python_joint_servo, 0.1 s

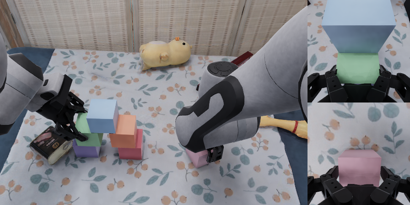R joints 19 10 1 -149 0 159 36, 413 -106 49, -1 0 -100, -89 -46 1, 85. L joints 0 4 15 -145 -49 127 97, 419 244 117, 1 -60 -80, -100 -1 -1, 65. Camera -56 23 804, 65 3 -76, 6 -100 1
right.servo_j([0.332, 0.178, 0.009, -2.600, 0.002, 2.775, 0.635])
right.gripper.move(0.085)
left.servo_j([0.005, 0.072, 0.253, -2.530, -0.855, 2.217, 1.689])
left.gripper.move(0.065)

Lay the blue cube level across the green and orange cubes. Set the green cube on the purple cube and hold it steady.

right.servo_j([0.333, 0.186, 0.007, -2.598, 0.000, 2.782, 0.639])
left.gripper.move(0.025)
